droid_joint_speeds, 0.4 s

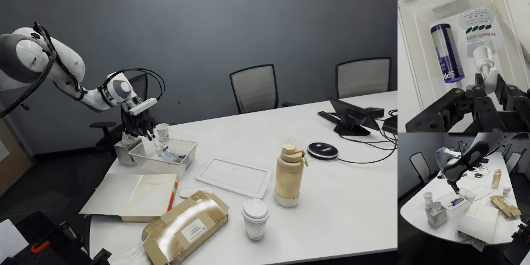R joints 27 55 -9 -75 -17 124 -50, 701 187 191, 6 -35 -94, -98 15 -12, 18. Camera 118 -520 653, 72 51 -47, 52 -85 -12

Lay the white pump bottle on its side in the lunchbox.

[-0.09, 0.33, 0.08, 0.19, 0.01, 0.18, -0.08, 1.00]
